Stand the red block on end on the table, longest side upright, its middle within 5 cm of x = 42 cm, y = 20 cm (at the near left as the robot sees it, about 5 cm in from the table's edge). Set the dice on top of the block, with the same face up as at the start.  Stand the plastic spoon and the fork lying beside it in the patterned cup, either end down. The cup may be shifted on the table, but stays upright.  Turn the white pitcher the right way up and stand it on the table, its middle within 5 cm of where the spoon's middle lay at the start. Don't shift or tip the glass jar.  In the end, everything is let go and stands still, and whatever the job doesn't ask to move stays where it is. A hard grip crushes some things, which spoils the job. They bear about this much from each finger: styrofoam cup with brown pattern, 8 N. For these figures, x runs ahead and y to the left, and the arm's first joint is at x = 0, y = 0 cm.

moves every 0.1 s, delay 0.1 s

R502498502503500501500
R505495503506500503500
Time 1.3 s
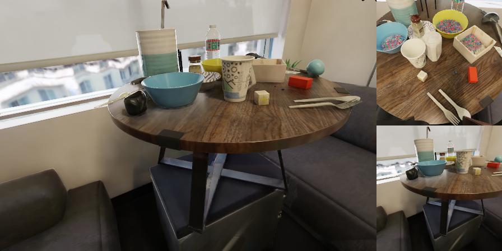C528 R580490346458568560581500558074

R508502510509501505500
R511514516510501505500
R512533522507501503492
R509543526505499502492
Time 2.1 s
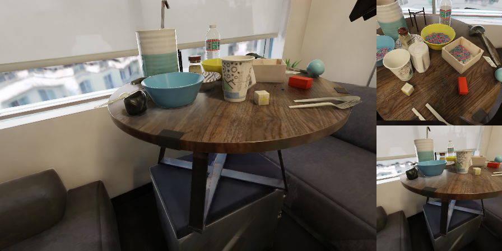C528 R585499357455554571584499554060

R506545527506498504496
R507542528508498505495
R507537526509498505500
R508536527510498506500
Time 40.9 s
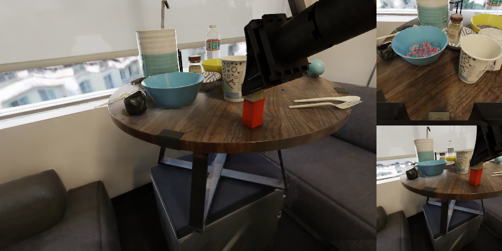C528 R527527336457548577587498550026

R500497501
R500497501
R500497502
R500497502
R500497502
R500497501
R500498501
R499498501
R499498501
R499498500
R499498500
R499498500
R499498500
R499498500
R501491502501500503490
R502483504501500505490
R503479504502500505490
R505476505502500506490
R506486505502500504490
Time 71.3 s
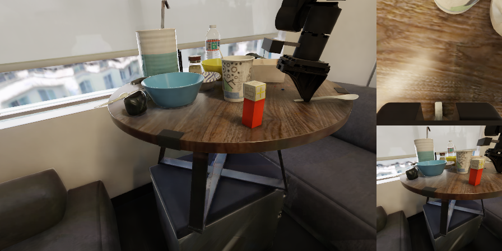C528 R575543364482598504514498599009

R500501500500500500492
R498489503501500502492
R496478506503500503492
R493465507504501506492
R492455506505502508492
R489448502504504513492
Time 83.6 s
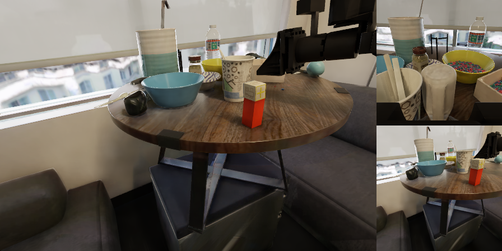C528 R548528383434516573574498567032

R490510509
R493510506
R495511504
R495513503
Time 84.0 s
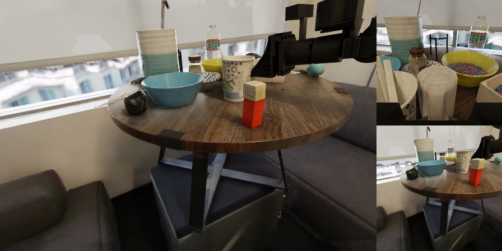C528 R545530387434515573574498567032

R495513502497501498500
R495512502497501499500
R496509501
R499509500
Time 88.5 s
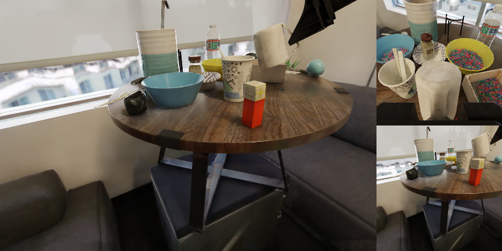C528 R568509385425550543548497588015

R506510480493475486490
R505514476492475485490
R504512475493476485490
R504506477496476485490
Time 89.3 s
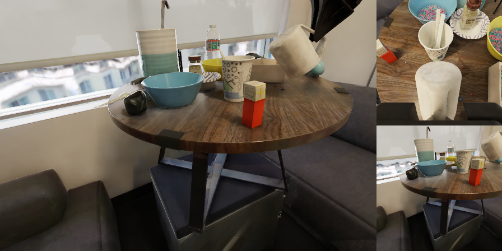C528 R576508373437577508512499599015

R498510492502480481490
R495510497503481481490
R492510500504482481490
R491510503505483481490
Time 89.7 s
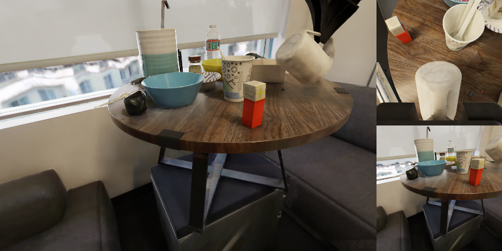C528 R576509366456590496490500599015

R491511504506484480490
R491511504507484480490
R491511504508484480490
R491511505509484481490
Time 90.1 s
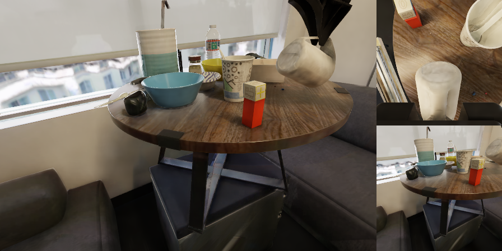C528 R573509364477597493473500596015

R491511506510485481490
R491512508510485481490
R491513508510485481490
R491515509510487484490
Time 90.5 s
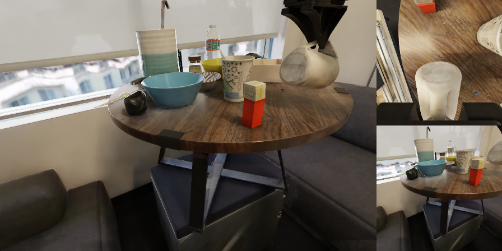C528 R571510361498600498458501591015

R492516508510489486490
R494517509508492491490
R495520510507494494490
R493519513507496499490
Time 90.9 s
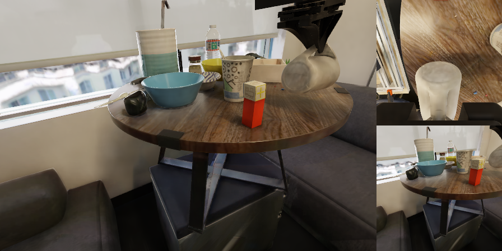C528 R571512359513599504449503586015

R490517515507497503490
R487512515507498505490
R485506515507498506490
R485506515506498506490
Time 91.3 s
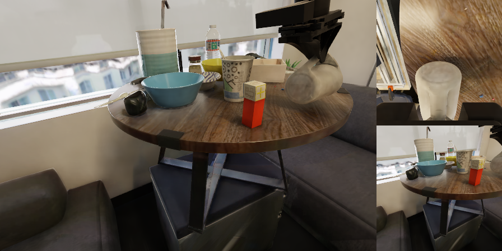C528 R572517359518598505448505585015

R486508513505498505490
R487511512504498504490
R487513511503498503490
R488513511503498503490
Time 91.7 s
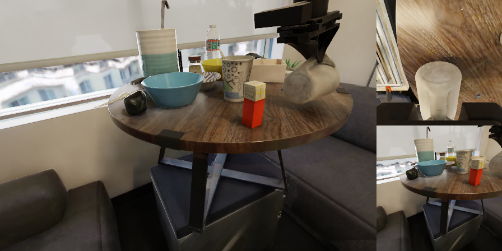C528 R572517360517598506448504585015

R488513511503498503490
R488513511503498503490
R488513511503498503490
R488513511503498503490
R489512510503499503490
R491511507
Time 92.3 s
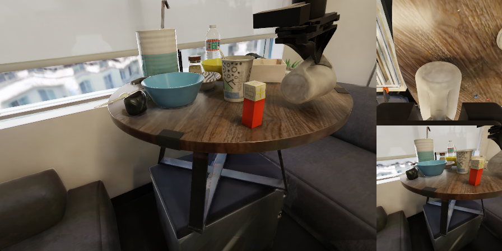C528 R570518361515599508447502585015

R494508505
R497503502
hold
hold
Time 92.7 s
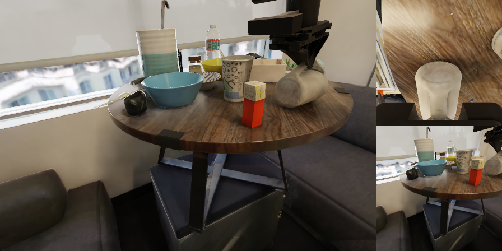C528 R568521363514599509446500584015

R501499499
R501498499
R501498499
R501498499
R501498499
R501498499
R501498499
R501498499
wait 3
R501499499499500500528
R500498500500500500528
R497480500499500507540
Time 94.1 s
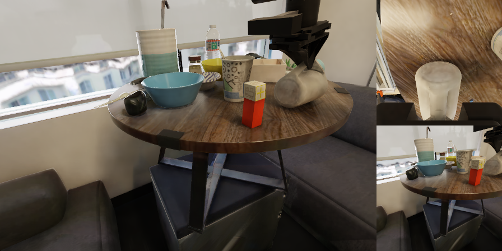C528 R568521363514599509446500584027

R494461500498499515520
R492457499497506519519
R491458497495513521511
R496470496497536520506
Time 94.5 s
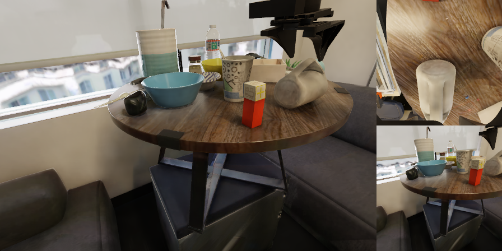C528 R567515363509599509446497584064

R499484494498556518500
R499496491498572517500
R498501492497579517500
R495503495497583519500
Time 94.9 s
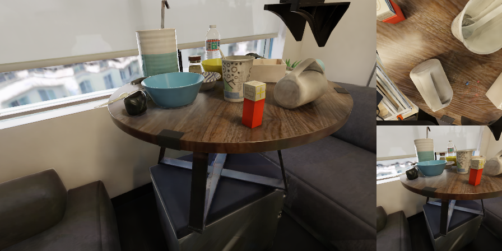C528 R568507362497599511493489599070

R492503500498586522500
R489503503497587521500
R488502502495587521500
R488498501493586518500
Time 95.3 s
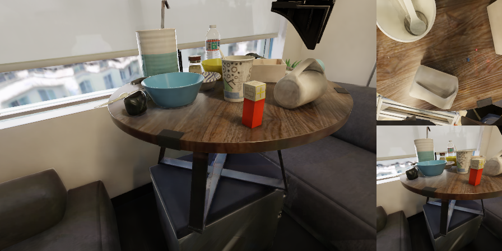C528 R570509360496599514568493573070

R488498500491586516500
R488495500490586514500
R490495499489587512500
R492496496488587509500
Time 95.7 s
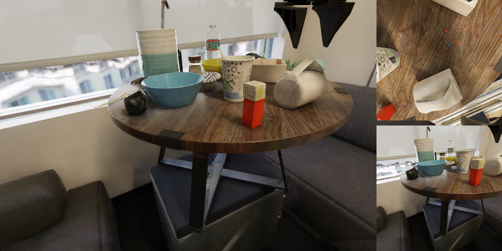C528 R567510360497599514600503500070

R495496495488588508500
R494496495487568510491
R494496496488548513491
R493499498490530513490
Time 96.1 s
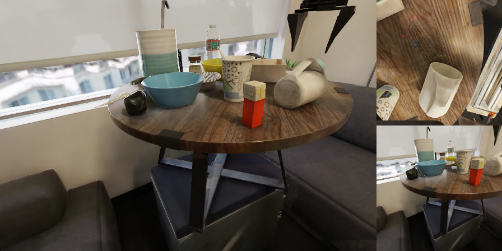C528 R565512358501600504574502433061

R493503499491519512493
R490503501494512511500
R490503502496509511500
R491504503496507510500
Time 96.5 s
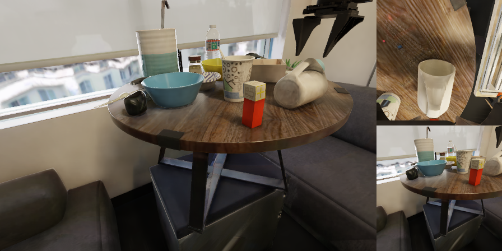C528 R565514357496600495561498421054

R492505504496507509500
R492504505497507509500
R493507505497506508500
R494506504497505507500
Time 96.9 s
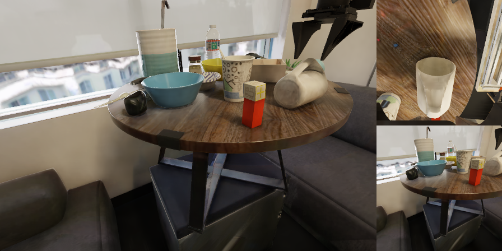C528 R564515356493599492558498419053

R494503505498505507500
R494502506499504506500
R495502505499504506500
R496502505499504506500
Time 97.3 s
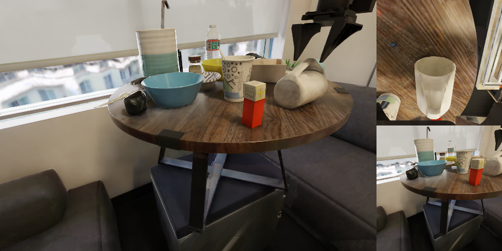C528 R564516356492599491557497418053

R496502505499504505500
R496500505499503504500
R496499504500502503500
R497499502
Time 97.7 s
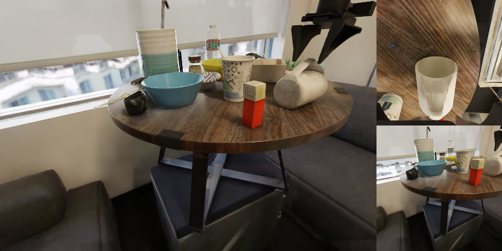C528 R563516357488599490555498416053

R498500501
hold
hold
hold
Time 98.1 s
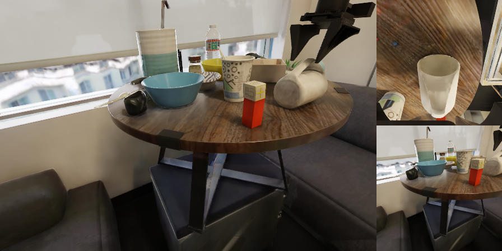C528 R562516358486599491554500416053

R501505500
R501510500
R501510500500500500500
R501512500
R500510500
R500510501
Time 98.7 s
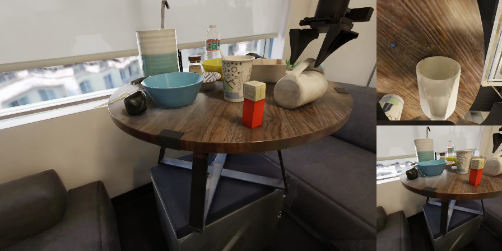C528 R562519358486599491554500416053

R500511501500501500500
R501508500
R501506500
R501503500
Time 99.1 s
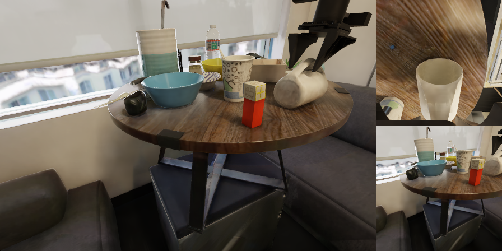C528 R562521358486599491554500416053

R501502499
R501502499
R501502498
R501502498
R501502499
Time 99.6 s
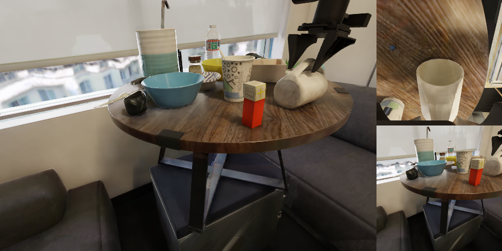C528 R562521358486599491554500416053

R501500500500500500460
R500500500500500500460
R500500500500500500461
R500500500500500500482
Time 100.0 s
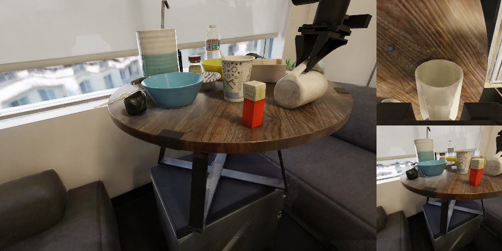C528 R562522358486599491553500415019

R500500499500500500483
R500500499500500500483
R500500499500500500483
R500498499
R500496499
R500496499
R500496499
R500496499
R500496499
R500496499
R500496499
R500496499
R500496499
R500496500
R500496500
R500496501
R499496501
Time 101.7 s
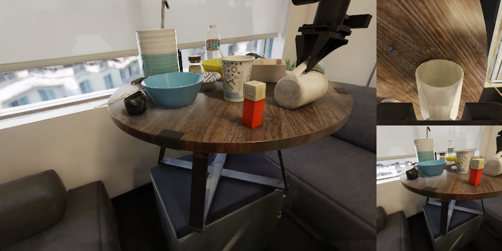C528 R562522358486599490553499415018

R499496502
R499496503
R499497502
R499498502
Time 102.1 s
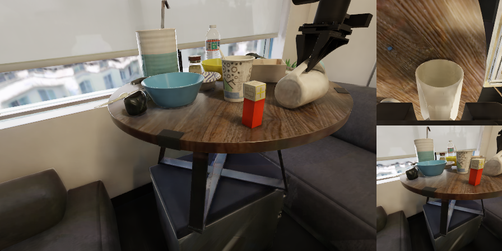C528 R562521358486599490553499415018

hold
hold
R499494501
R499488503502499500490
R499484503503498498490
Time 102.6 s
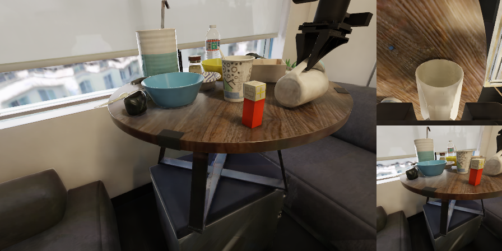C528 R562520358486599491553500415018

R501485501504496495490
R504487498505493490490
R508490497507491485490
R508490495510488481490
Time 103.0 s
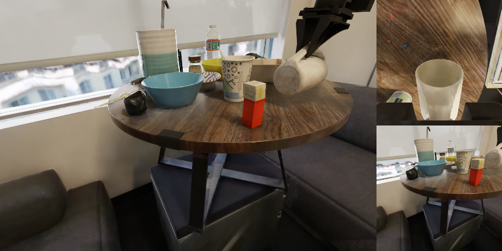C528 R562513361487599497554504416018

R508492494512485479490
R512491494514485478490
R516488495517485478490
R520489497519486478490
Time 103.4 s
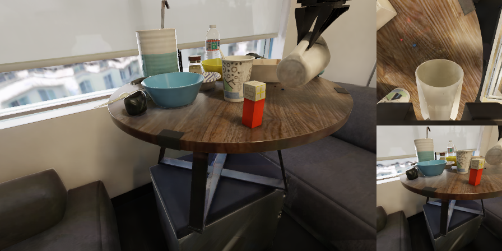C528 R561509359502600508565505424018

R521489499521486478490
R522496499521487478490
R519504503522488478490
R517509507523488479490
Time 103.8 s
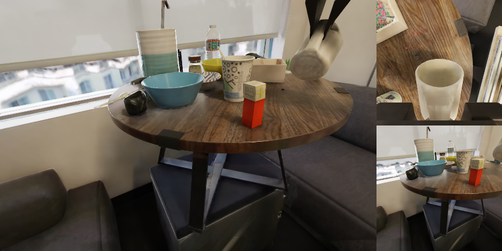C528 R566505355517595525574504433018

R515508510525488480490
R514504512527488482490
R513500513529489484490
R512498514530489485490
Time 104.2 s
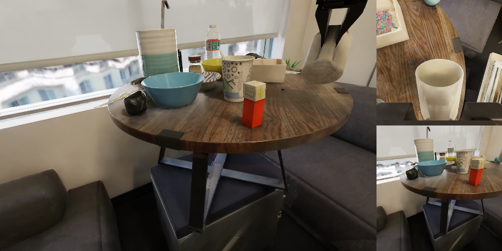C528 R572509352529585543582501443018

R511498514531489485490
R510499514531489486490
R509500514531489486490
R508503514532490487490
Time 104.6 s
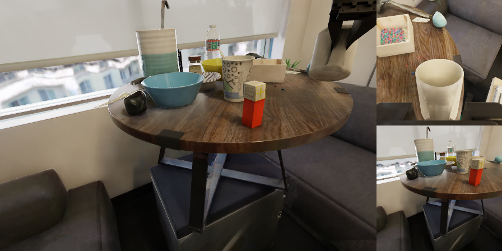C528 R576511351532572562588502453018

R507504513533490488490
R505510512533490489490
R504514511532490490490
R502516511529491492490
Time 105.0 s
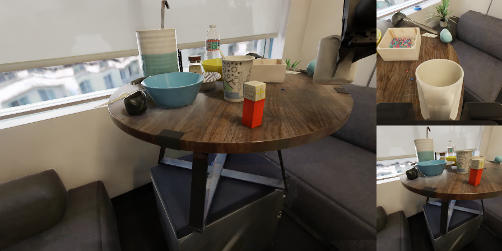C528 R581520351529549582595499468018

R500513511525494495490
R497505511523496497490
R495499510519498499490
R498503506515499499490
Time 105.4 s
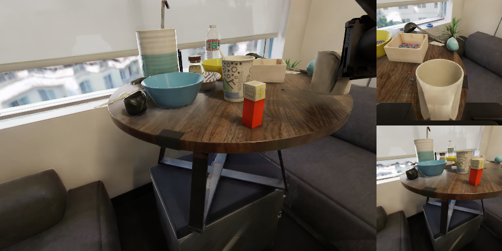C528 R582527352522532592598497478018

R503507503512500498490
R506509501510501498490
R507510499508502497490
R506506498507502498490
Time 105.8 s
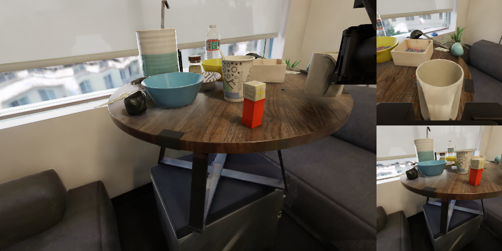C528 R581530353518524595598499481018

R506506498506503498490
R507508497505503498490
R509512496504503497490
R510512495503503497490
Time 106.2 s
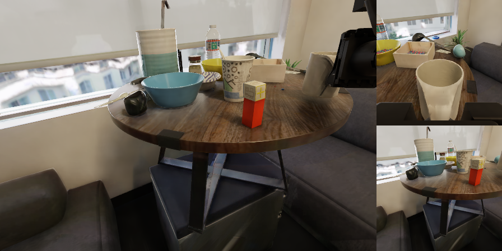C528 R580531354517521596598501482018

R510511495502503497490
R509507496502503497490
R509506495502503497490
R510507495502503497490
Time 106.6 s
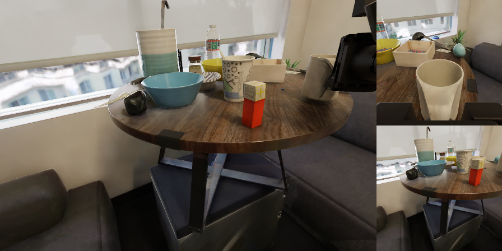C528 R580532354517520596598501482018

R510507495502503496490
R510507495502503496490
R509506495501503496490
R506501498502503498490
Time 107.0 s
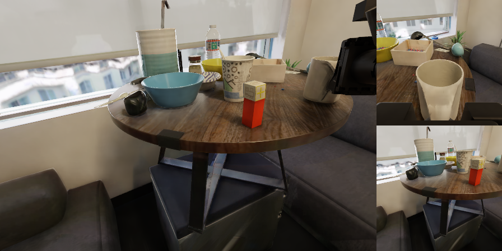C528 R581533353519519596598499481018

R503500499
hold
hold
hold
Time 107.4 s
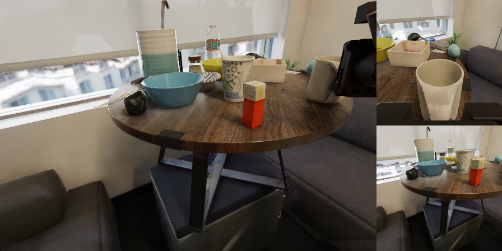C528 R583534353521518596598498479018

hold
hold
R499500500499499500535
R499500500499499500535
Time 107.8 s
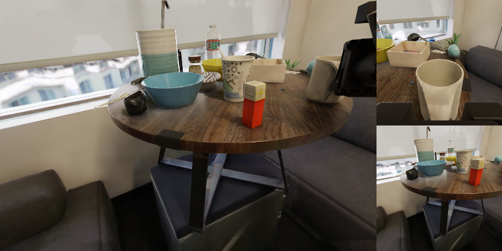C528 R583533353521517596598498479019

R498493499501499503532
R496485497502499505510
R494480492502499505500
R494479488502500505500
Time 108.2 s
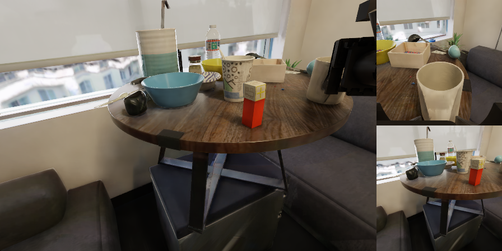C528 R582532353521516596598500479053

R495484483
R497489481499501501500
R498491483
R498490487
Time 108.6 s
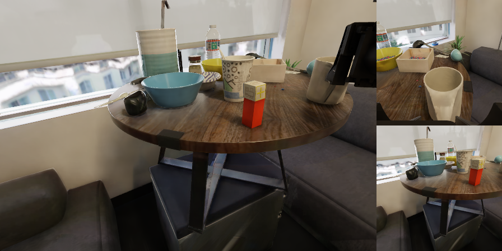C528 R579526348519515597598504481052

R501496492498502499500
R503502496497502498500
R504505498497501497500
R503506499497501497500
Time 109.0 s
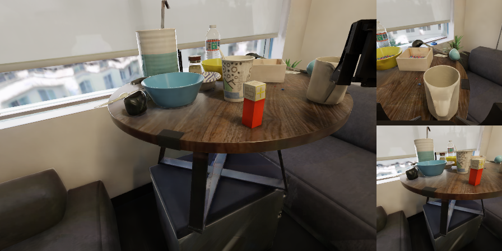C528 R580526345520515597598503479052

R502507499497500497500
R502509499497500496500
R502508499497500496500
R502507499497500496500
